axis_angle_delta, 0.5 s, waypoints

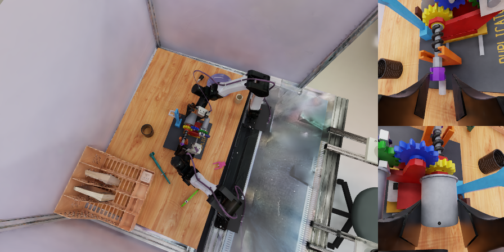R 351 -124 80, 19 87 -45, 91 2 42, 60. L 340 57 82, 25 -87 -43, -87 -2 -48, 36. Camera 214 303 1349, 10 -28 -95, -94 -34 0

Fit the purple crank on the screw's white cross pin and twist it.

right position: 0.1 -0.1 0.1; rotation: 0.15 -0.97 -0.19 0.5; gripper: 1.9
left position: -1.0 1.4 3.5; rotation: -0.44 -0.90 0.00 1.4; gripper: 3.5
